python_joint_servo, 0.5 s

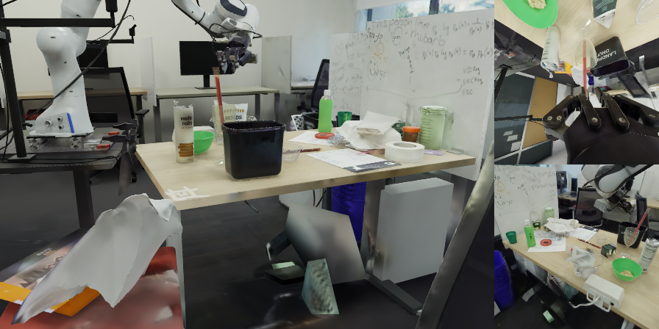R joints -6 31 12 -88 -48 86 130, 590 -150 325, -33 -71 -62, 91 -42 0, 30. Camera 451 -1581 382, 14 95 -27, 99 -14 0
arm.servo_j([-0.099, 0.542, 0.206, -1.544, -0.834, 1.495, 2.271])
arm.gripper.move(0.030)

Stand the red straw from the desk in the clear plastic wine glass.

finish()
